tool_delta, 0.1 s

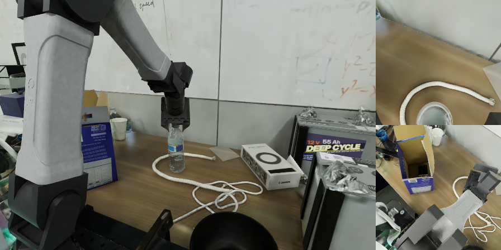R -49 240 624, -6 64 77, 100 3 5, 45. Camera 419, -1 34 94, 100 2 0

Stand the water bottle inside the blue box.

R515502501496503500501
